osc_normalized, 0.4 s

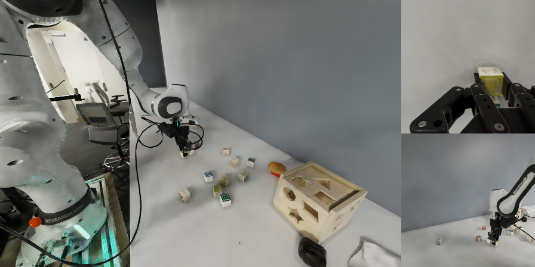R 449 72 25, -3 1 -100, -3 100 1, 30. Camera 163 -496 450, 52 73 -45, 81 -59 -4

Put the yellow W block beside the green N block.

[0.001, 0.002, -0.001, -0.006, -0.007, -0.002, 0.99]
